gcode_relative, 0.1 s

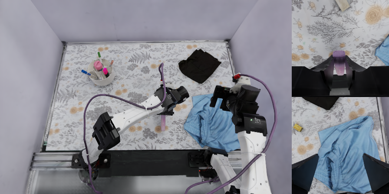R 263 -351 189, 71 -12 -69, -17 -98 -1, 93. L 233 -78 95, 27 -3 -96, -6 -100 1, 22. Camera 4 9 896, 37 0 -93, -1 -100 -1

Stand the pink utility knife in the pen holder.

T2 G91 G1 X8.4 Y11.9 Z10.3 A-0.4 B-3.7 C0.6 S0.0
